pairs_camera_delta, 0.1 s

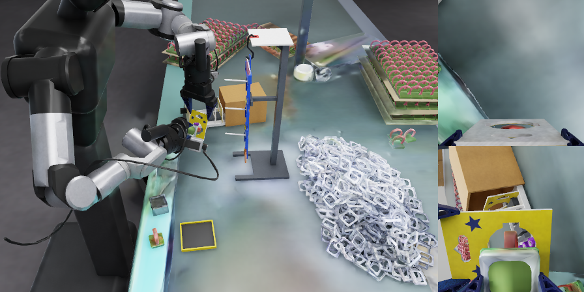R -101 -54 1361, 45 -21 87, -22 92 33, 40. L -69 -115 1392, 4 72 69, 86 33 -39, 73. Camera 962, -1 -78 -63

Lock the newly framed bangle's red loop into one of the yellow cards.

R: position x=+5 y=-2 z=+11 rotation rx=-0.1 ry=-0.1 rz=-0.2 grip=-12 | L: rotation rx=+0.0 ry=+0.0 rz=+0.0 grip=-11
